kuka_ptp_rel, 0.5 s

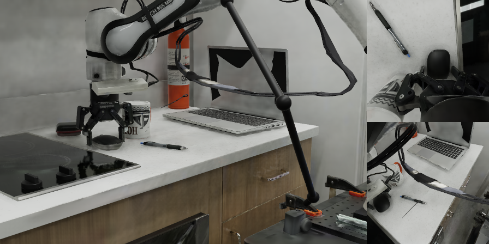R joints 20 41 11 -85 -8 124 44, 635 334 7, 0 0 -100, 22 98 0, 83. Camera -412 1067 316, 70 -68 -20, -70 -72 0

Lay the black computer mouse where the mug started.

PTP_REL {A1 0.04, A2 -0.05, A3 -0.02, A4 -0.02, A5 0.04, A6 -0.01, A7 0.08}
GRIP(78.5)
